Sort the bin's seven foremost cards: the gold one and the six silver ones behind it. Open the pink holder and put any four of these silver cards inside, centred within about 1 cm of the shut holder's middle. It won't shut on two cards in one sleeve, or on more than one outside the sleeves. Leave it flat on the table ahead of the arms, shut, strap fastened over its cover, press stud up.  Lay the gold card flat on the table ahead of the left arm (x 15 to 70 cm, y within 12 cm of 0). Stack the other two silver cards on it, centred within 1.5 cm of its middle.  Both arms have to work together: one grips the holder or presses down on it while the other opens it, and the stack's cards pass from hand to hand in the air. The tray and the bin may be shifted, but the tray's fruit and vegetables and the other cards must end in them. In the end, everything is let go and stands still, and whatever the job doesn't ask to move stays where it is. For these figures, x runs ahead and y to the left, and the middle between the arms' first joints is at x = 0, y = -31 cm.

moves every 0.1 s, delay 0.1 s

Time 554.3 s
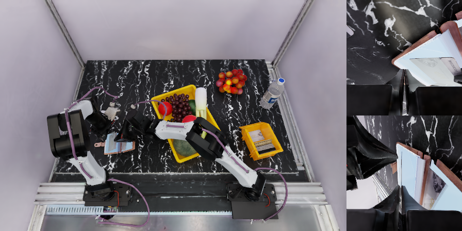C560 R430729353419556517558581506007 L415738357518598500583485446000

R501498502 L502500500
R502497504 L502500500
R502496504 L502500500
R502497504 L502500500
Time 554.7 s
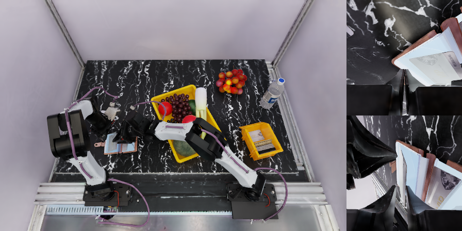C560 R429730352419556517558581506014 L416738357518598500583485446000

R502497503500501501516
R501497501500500501516 L502500500
R501498501500500500512
R502500500
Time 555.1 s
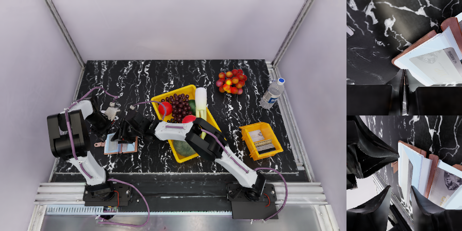C560 R429729352418555517557582507029 L416738357518598500583485446000

R502499500
R502499500
R502500500500500500516
R502500500500500500516
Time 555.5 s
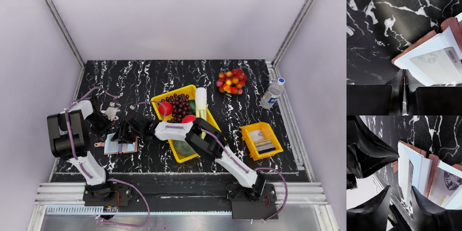C560 R429729352418555517557582507032 L416738357518598500583485446000

R502499500500500500511
R501497501
R501496501
R501497501
